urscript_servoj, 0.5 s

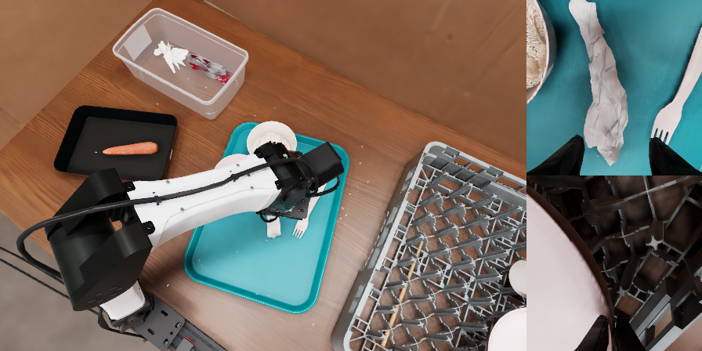R joints -47 94 75 -70 -14 12, 231 -446 154, 21 12 -97, -84 -48 -24, 3. L joints -25 104 73 -53 -7 -50, 327 114 94, 15 6 -99, 42 -91 1, 37. Camera 133 27 773, 31 21 -93, 55 -84 -1
servoj([-0.8260, 1.6389, 1.3110, -1.2231, -0.2440, 0.2115]) # right
rq_move(245) # right
servoj([-0.4300, 1.8162, 1.2791, -0.9231, -0.1296, -0.8716]) # left
rq_move(148) # left

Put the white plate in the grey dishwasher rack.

servoj([-0.8385, 1.6709, 1.3118, -1.2168, -0.2755, 0.1955]) # right
rq_move(255) # right
servoj([-0.4344, 1.8279, 1.2775, -0.9234, -0.1409, -0.8691]) # left
rq_move(145) # left
